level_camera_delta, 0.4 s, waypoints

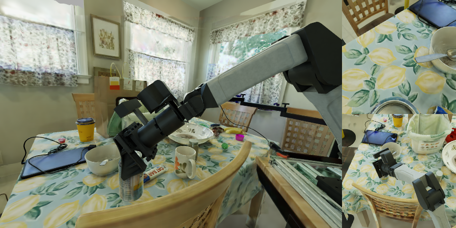R -94 230 327, -75 66 7, 9 0 100, 62. Camera 356, 1 21 98, 100 -7 0

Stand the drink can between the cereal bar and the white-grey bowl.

R478493644500521500493
